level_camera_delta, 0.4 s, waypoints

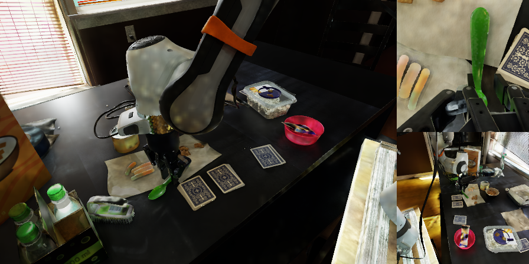R -90 455 411, 2 100 0, 83 -1 -56, 30. Camera 486, -2 60 80, 100 3 0

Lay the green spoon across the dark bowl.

R492514500499499502499
